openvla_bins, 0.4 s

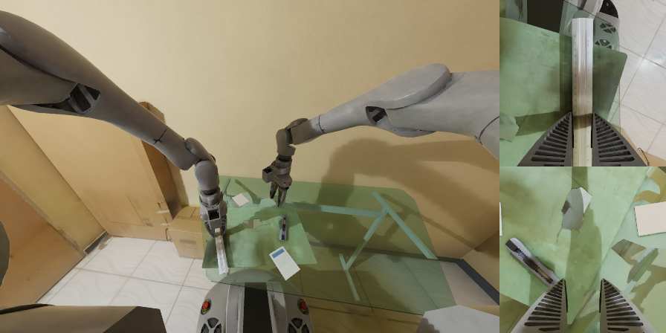R 134 172 736, -5 86 51, -47 -47 75, 55. L -138 289 628, 0 86 51, -95 16 -26, 29. Base. Camera 602, 0 -86 -51

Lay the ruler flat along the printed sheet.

135 129 124 127 119 119 114 127 122 123 127 127 128 53 128 128 128
